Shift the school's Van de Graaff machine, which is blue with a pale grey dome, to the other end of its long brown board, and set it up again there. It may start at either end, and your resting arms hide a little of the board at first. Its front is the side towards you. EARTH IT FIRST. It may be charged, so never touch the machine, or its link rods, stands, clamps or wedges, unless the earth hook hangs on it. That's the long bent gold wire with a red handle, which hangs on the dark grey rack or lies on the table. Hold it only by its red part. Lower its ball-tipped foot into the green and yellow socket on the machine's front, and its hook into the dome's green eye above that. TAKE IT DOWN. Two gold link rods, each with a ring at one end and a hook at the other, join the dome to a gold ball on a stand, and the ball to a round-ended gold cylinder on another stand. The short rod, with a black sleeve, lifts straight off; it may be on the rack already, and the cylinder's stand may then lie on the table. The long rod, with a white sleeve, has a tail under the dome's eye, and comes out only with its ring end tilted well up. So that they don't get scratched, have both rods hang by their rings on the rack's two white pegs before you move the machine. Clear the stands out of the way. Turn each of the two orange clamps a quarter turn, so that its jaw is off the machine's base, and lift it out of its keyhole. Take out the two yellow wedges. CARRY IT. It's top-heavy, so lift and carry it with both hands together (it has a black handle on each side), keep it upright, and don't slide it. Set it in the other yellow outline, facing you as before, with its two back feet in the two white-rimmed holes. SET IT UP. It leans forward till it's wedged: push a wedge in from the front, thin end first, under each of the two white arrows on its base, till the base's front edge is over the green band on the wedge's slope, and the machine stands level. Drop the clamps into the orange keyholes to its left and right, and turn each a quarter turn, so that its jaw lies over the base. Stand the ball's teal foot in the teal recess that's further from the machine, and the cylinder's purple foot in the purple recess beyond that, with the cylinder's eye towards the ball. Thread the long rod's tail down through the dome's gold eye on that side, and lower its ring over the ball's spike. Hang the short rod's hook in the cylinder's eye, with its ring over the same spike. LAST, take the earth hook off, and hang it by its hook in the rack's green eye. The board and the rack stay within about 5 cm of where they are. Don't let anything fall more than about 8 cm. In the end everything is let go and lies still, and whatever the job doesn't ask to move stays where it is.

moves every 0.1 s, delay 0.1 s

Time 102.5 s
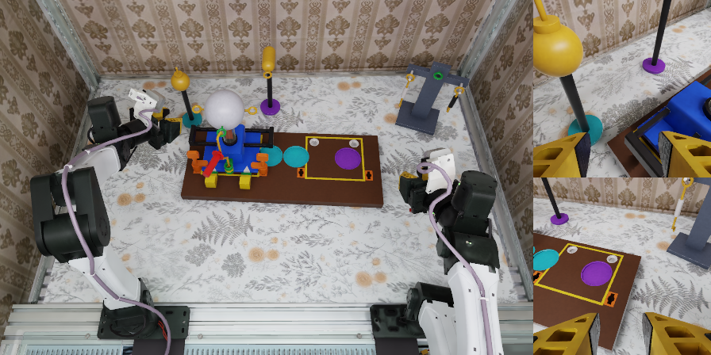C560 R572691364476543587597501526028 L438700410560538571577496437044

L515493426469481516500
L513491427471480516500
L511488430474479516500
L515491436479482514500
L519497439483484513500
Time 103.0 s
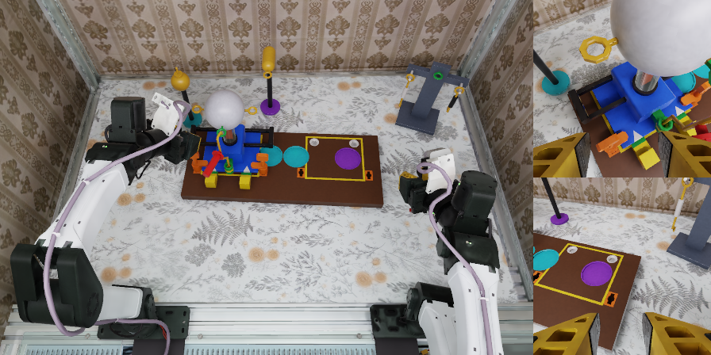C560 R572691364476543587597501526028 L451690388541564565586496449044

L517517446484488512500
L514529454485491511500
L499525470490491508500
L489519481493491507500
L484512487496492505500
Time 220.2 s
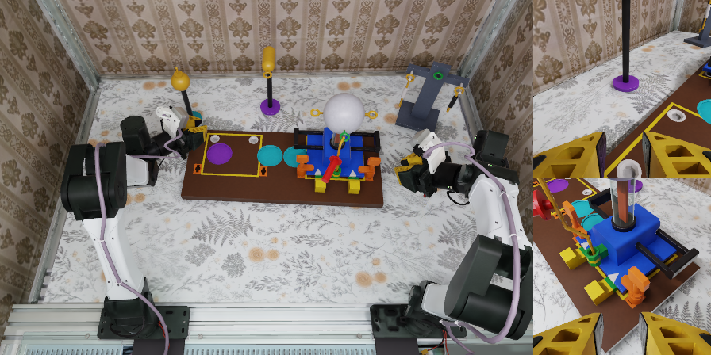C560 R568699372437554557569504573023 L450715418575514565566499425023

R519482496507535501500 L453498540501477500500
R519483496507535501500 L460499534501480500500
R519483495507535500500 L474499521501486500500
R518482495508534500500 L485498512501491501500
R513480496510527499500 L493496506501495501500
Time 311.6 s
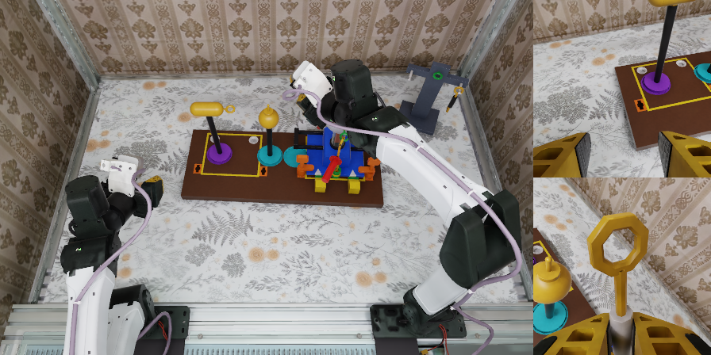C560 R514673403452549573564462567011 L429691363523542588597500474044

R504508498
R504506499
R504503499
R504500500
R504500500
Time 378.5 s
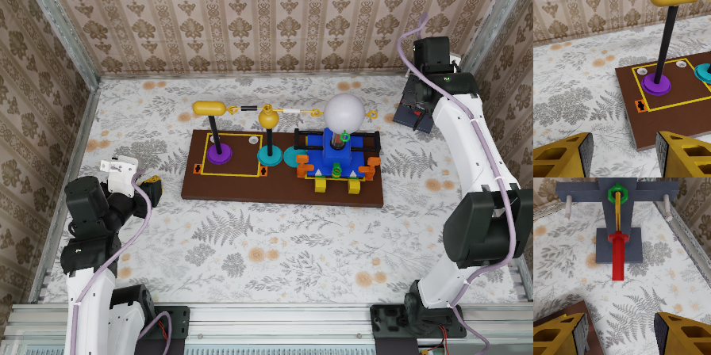C560 R585681406530576558590499455043 L429691363523541588597501474040

done
